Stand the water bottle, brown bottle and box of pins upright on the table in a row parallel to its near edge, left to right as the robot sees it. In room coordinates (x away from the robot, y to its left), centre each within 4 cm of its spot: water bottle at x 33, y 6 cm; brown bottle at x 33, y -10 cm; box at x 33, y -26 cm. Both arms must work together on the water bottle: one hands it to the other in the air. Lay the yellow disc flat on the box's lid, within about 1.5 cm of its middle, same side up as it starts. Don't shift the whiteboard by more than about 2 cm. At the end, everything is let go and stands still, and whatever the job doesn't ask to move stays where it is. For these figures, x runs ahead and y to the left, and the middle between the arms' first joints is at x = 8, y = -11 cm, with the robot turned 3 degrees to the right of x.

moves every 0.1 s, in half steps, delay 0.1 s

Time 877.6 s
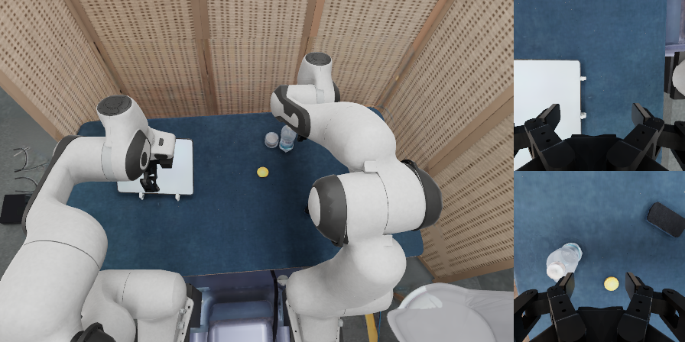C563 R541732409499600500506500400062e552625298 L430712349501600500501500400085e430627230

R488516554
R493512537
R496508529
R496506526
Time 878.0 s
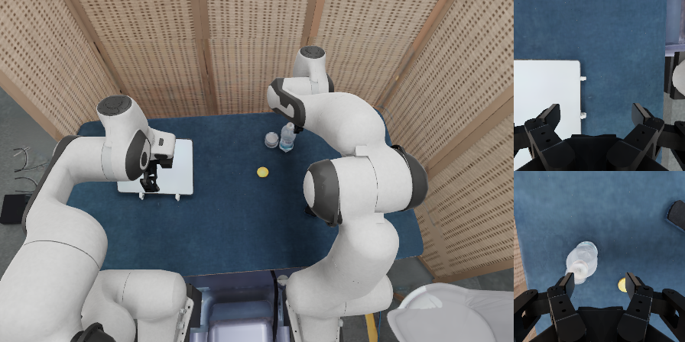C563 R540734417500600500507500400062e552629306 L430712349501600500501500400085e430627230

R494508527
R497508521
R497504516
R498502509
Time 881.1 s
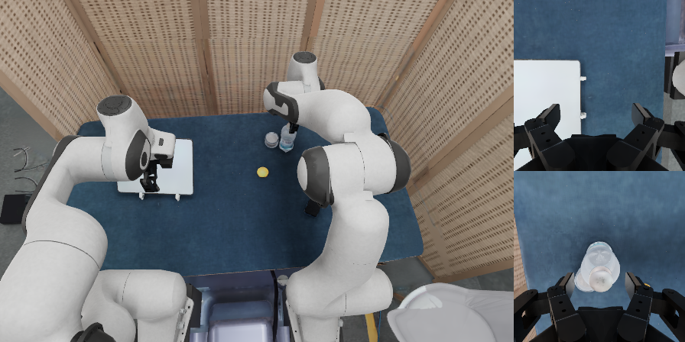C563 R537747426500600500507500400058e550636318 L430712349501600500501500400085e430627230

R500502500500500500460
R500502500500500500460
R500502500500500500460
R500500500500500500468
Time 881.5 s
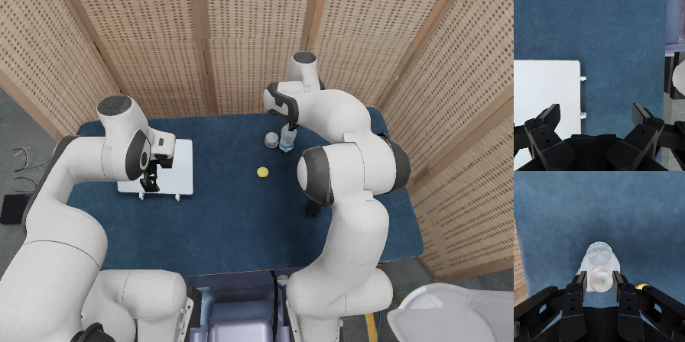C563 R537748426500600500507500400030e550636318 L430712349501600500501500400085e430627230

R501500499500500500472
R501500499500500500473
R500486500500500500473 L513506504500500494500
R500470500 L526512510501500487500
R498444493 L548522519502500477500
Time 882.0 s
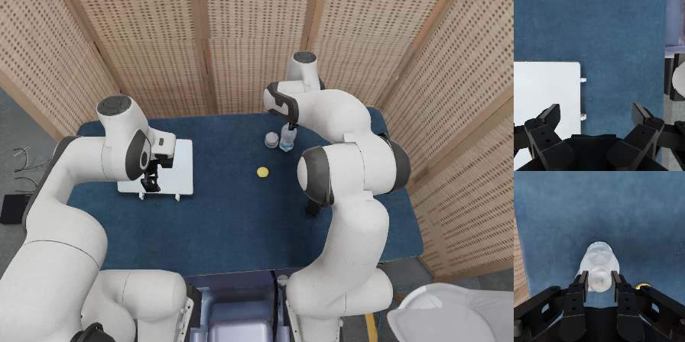C563 R538746426500600500507500400027e550635317 L431712349503600500502500400085e430626231

R495432487 L558528523501498472500
R484438470 L565530524501498469500
R478452456 L562528524500500470500
R470476441 L562528524500500470500
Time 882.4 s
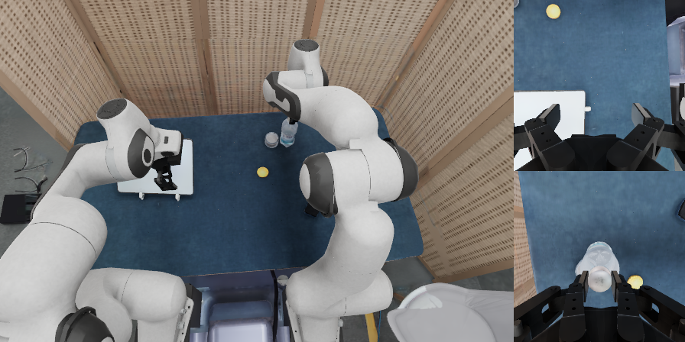C563 R535733421500600500507500400027e550630309 L445718354526597501503500400085e426624238

R470488435 L562528524501498469500
R467498435 L562528524503498470500
R469500436 L562528524503498470500
R469500436 L564528525503498470500
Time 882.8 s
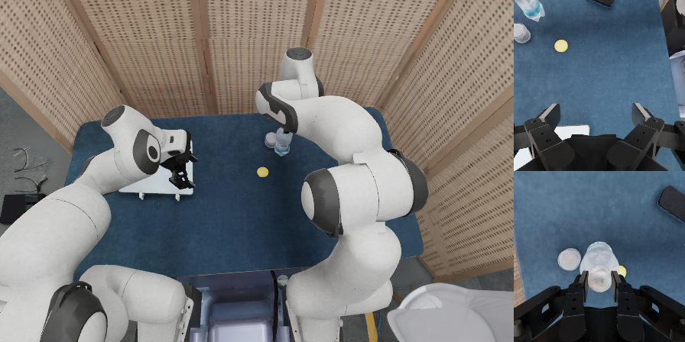C563 R529731408500600500507500400027e550625298 L458724358546589502504501400085e423621248

R470500435 L562528527501500469500
R469498436 L562528524500500470500
R469498436 L562526527503498470500
R469498436 L562528527503498470500
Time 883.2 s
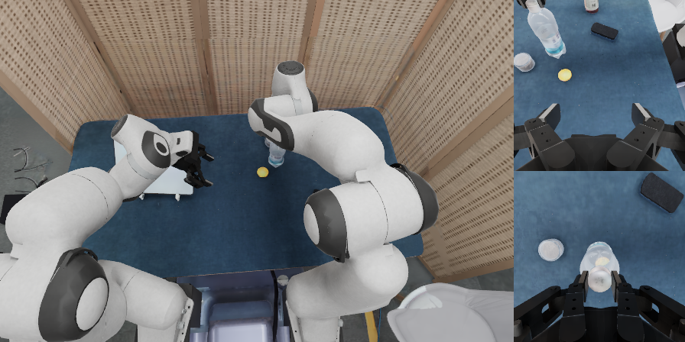C563 R523731396500600500507500400027e550622289 L469728362562578503505500400085e422620258

R468500434 L561528525503498470500
R469500436 L561528525501498472500
R469498436 L564526525501498469500
R470498441 L563526520501500469500
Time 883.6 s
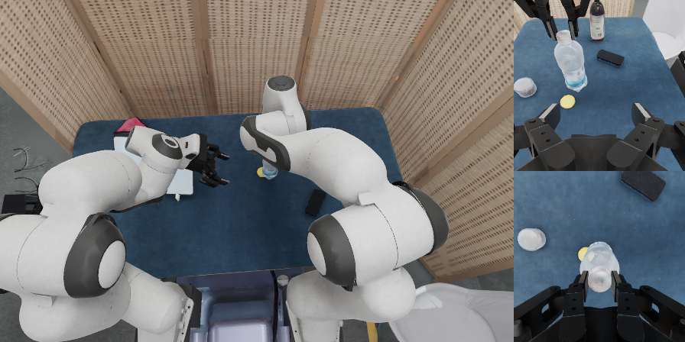C563 R517731383500600500507500400027e550620279 L483734367578563505506500400085e427620273

R470498441 L560528520503498470500
R478500456 L562528515502498474500
R486500468 L566528511502498477500
R495500487 L561530510501500487500
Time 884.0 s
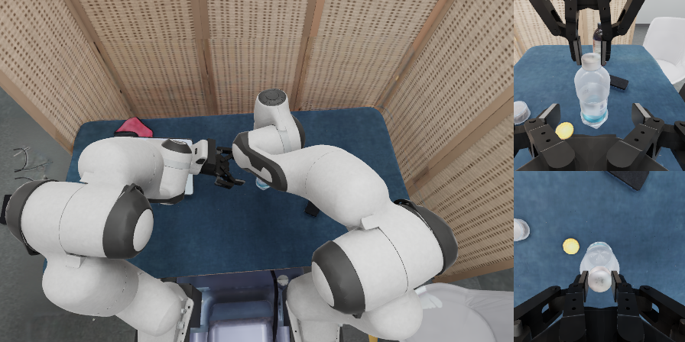C563 R512731372500600500507500400027e550619271 L497740370590544506507499400085e435622287

R496498496 L554526509
R497498500 L539518508
L530514506
L524516503
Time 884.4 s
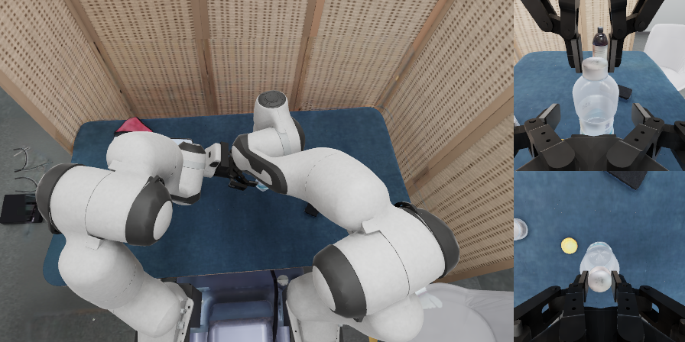C563 R512731371500600500507500400027e550619270 L506744371590542506507499400085e440625294

L524516503
L523512505
L517510505
L509508502
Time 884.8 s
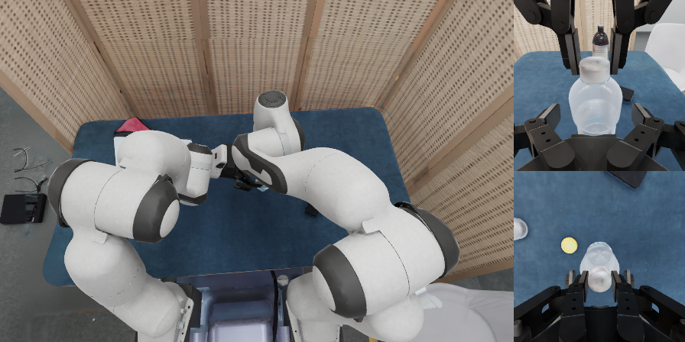C563 R511731371500600500507500400027e550619270 L511746371590542506507499400085e443626296

L509508502
L511508502
L516508503
L514510502
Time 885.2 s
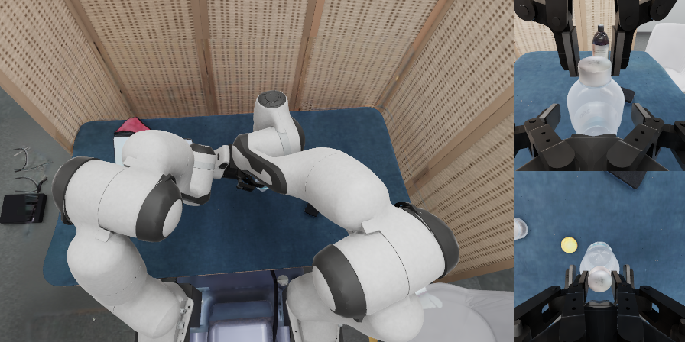C563 R511731371500600500507500400027e550619270 L513747371590542506507499400085e444627297

L509506502
L501504501
hold
hold
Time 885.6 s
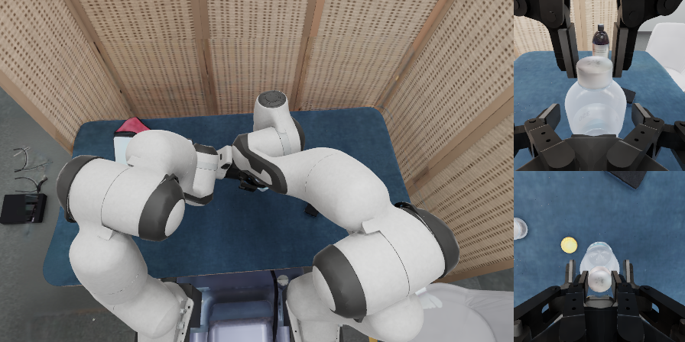C563 R511731371500600500507500400027e550619269 L514748372590542506507499400085e444627297

L500502500500498500460
L500504500500498500460
L500504500501500501460
L501502501500500500460
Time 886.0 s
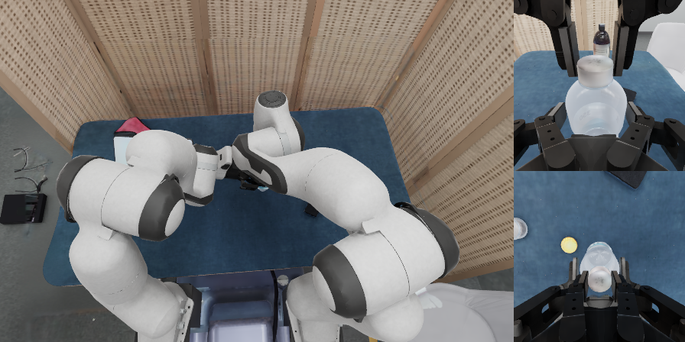C563 R511731371500600500507500400027e550619269 L514748372590542507507500400062e444627297

L501500501500500500460
L501500501500500500460
L500500500500500500460
R499500499500500500529 L500500500500500500460
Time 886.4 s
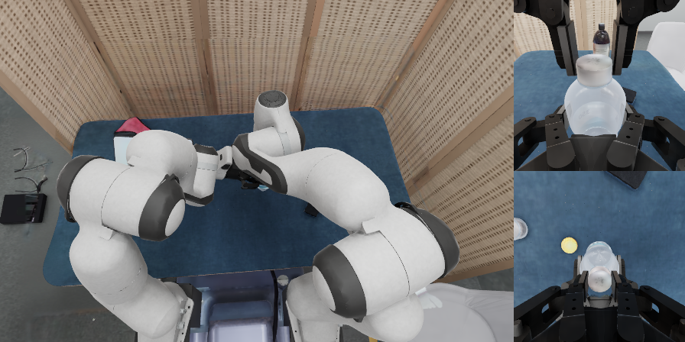C563 R512731371500600500507500400027e550619269 L514748372590542507508500400056e444627297

R499500499500500500529
R500486500500500500528 L500502500
R504472501500500500521
R531466501500500500512 L488502492
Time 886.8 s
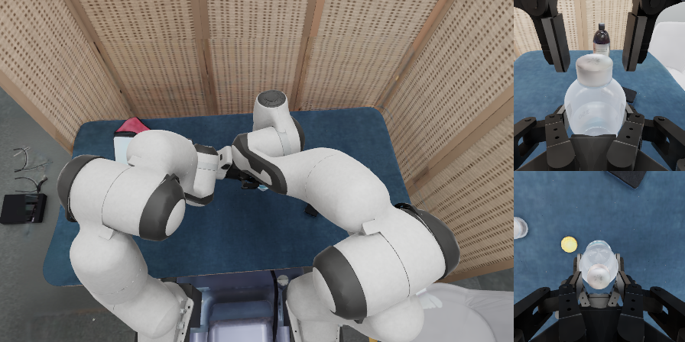C563 R511729371500600500507500400048e551619268 L514748372590542507507500400056e444627297

R554472503 L477500484
R571490505 L452500470
R570502504 L439498460
R568508502 L434498456
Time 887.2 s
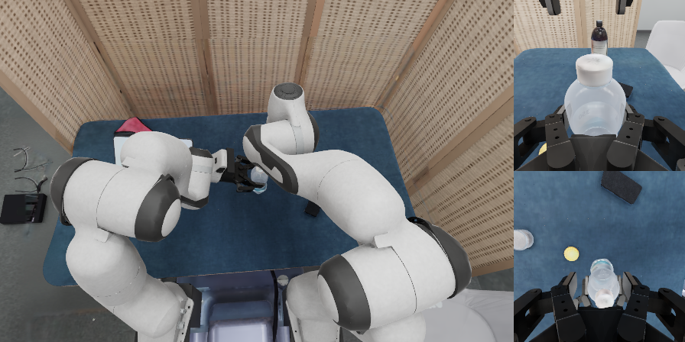C563 R523725372499600499507499400056e553619264 L506749367590543507508500400056e441626295

R571508505 L438500458
R570506507 L440500459
R568508505 L439500460
R570506504 L438500458
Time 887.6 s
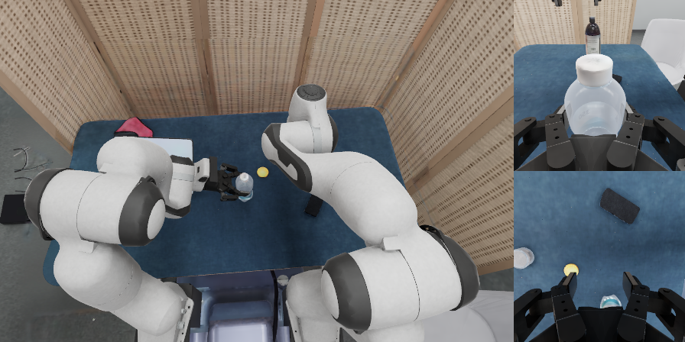C563 R536726372499600500507500400056e554619262 L495750360590543507508500400056e436624291

R570506504 L440500456
R570506504 L441500458
R568508505 L440498459
R571508505 L439498460
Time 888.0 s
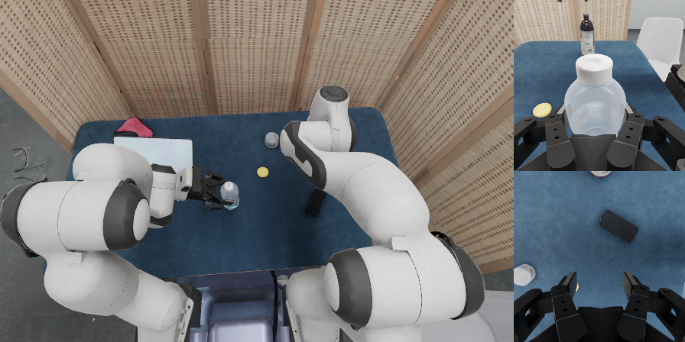C563 R550727373499600500507500400056e556619262 L482751352590543507508500400056e430622286

R571508505 L438500458
R568508505 L440500459
R568508505 L441500458
R570508507 L441498458
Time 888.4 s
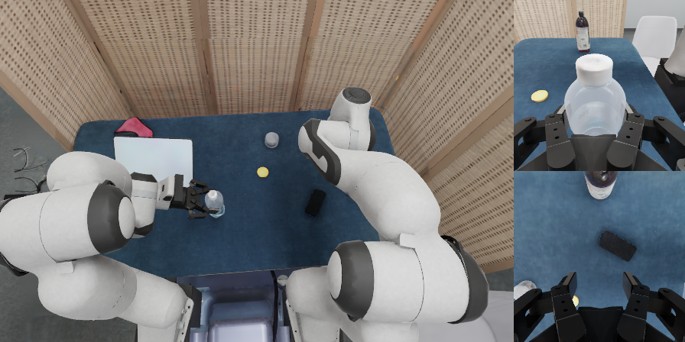C563 R564728373499600500507500400056e557619263 L469751344590543507508500400056e425621282

R571508508 L440500456
R570508507 L441500458
R570508507 L440500459
R571508505 L444510460
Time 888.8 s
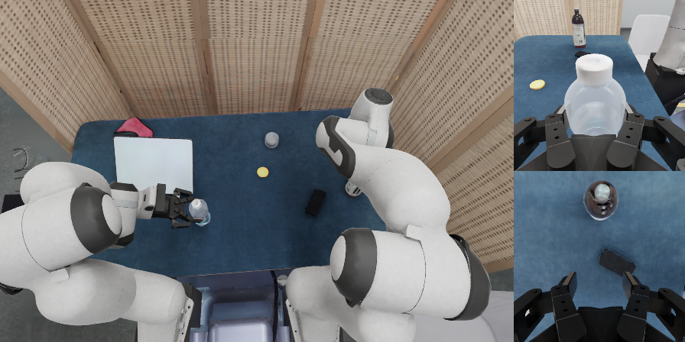C563 R578729374499600500507500400056e558619266 L457752336590543507508500400056e421621279

R571508505 L446520462
R568508505 L465538471
R560508506 L479546484
R543506504 L494536495
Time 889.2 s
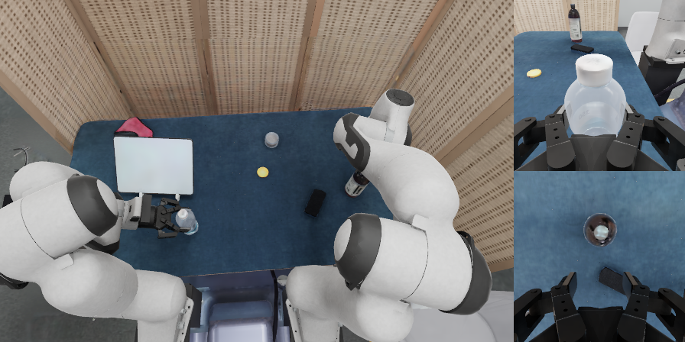C563 R591731375499600500507500400056e560619270 L447758330590543507508500400056e419622283

R534504504 L499520499
R533504503 L501510501
R536504503 L501510499
R527504503 L501512499
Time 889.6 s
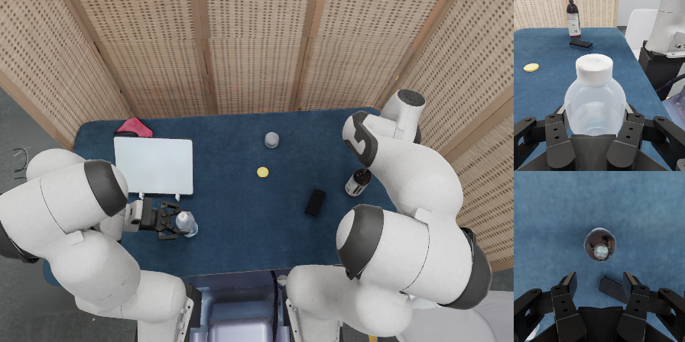C563 R599731375499600500507500400056e561619273 L446763329590543507508500400056e420624293

R519504503 L503508500
R517504502
R520504502 L501502499
R520502502 L501502499
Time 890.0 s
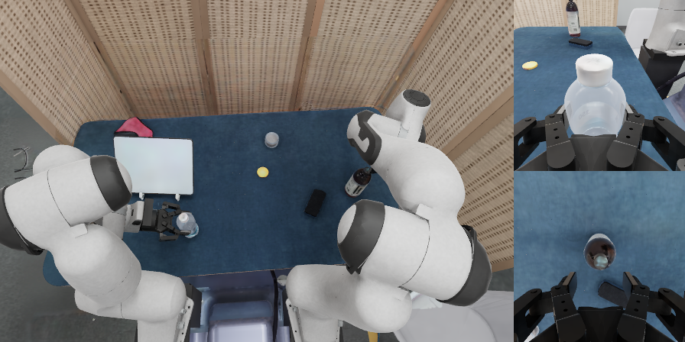C563 R602732375500600500507500400056e561620274 L446764330590543507507500400056e421625295

R517504502 L501504499
R511504502 L501504499
R506502503
R504502501
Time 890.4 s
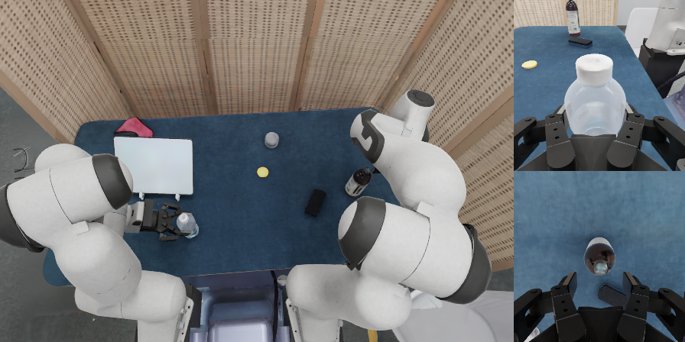C563 R604732375500600500507500400056e562620275 L446765329590543507507500400056e421626296

hold
hold
hold
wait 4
R500512500 L500500500500500500529
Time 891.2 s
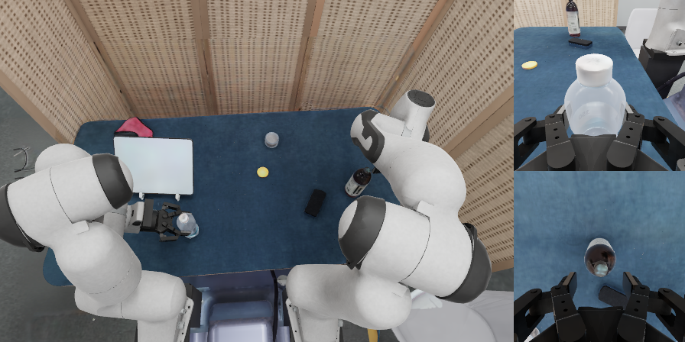C563 R604732375500600500507500400056e562620276 L446765329590542507507500400056e421626297

R500524500 L500500500500500500529
R499532501 L500500500500500500529
R499526501 L500500500500500500521
R499520501 L500500500500500500512
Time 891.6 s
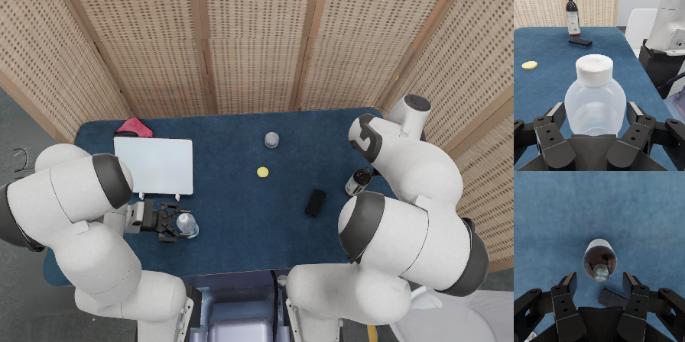C563 R604737375500600500507500400056e562620278 L446765329590542507508500400078e421626297

R500516500
R500516500
R499508501
R497508500
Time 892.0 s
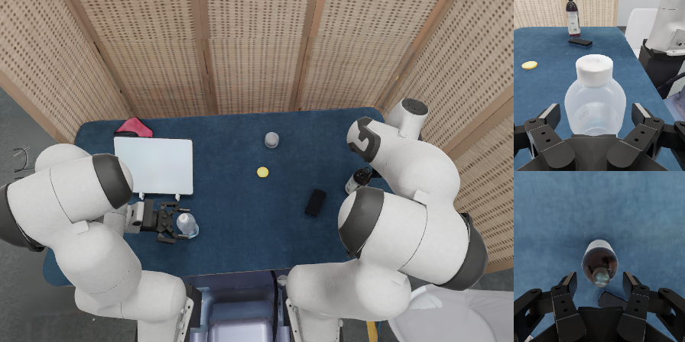C563 R605740375500600500507500400056e563620280 L446765329590542507508500400085e421626297

R497510500
R497516500
R499510501
hold
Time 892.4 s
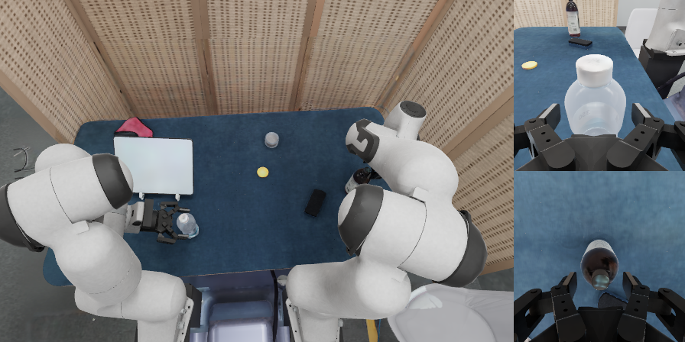C563 R604743375500600500507500400056e563620281 L446765329590542507508500400085e421626297

hold
hold
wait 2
R500500500500500500460
R500500500500500500460
